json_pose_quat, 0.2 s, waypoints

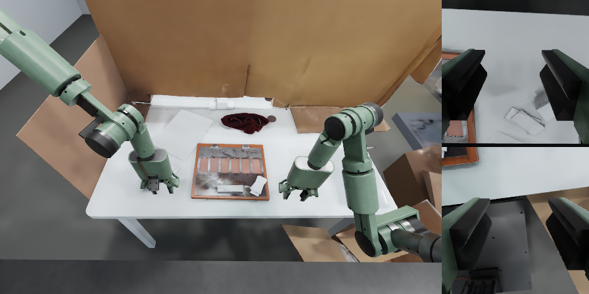R 412 -245 136, 1 -1 -100, -12 -99 1, 43. L 428 191 143, 0 0 -100, -5 100 0, 42. Base. Head 0 52. Camera 106 -1 783, 62 0 -78, 1 -100 0
{"right": {"position": [0.412, -0.245, 0.136], "rotation": [0.003, 0.998, -0.060, 0.004], "gripper": 0.043}, "left": {"position": [0.428, 0.191, 0.143], "rotation": [0.002, 0.027, -1.000, -0.001], "gripper": 0.042}, "base": [0.000, 0.000, 0.000], "head": [0.000, 0.900]}

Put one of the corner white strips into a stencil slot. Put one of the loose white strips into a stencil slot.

{"right": {"position": [0.411, -0.245, 0.136], "gripper": 0.045}, "left": {"rotation": [0.003, 0.027, -1.000, -0.001], "gripper": 0.044}, "base": [0.010, -0.002, 0.000], "head": [0.000, 0.898]}
